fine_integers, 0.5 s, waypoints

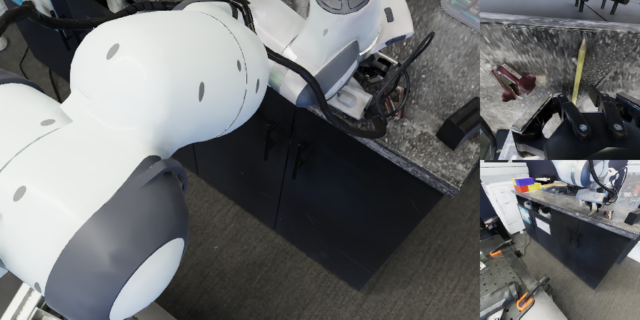R 860 14 13, 43 6 -90, -11 99 1, 41. Camera 292 -200 733, 36 30 -88, 64 -77 0
85995,1351,1314,-1516,26898,455,4072

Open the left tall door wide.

81529,2422,5197,-1543,26901,400,4030
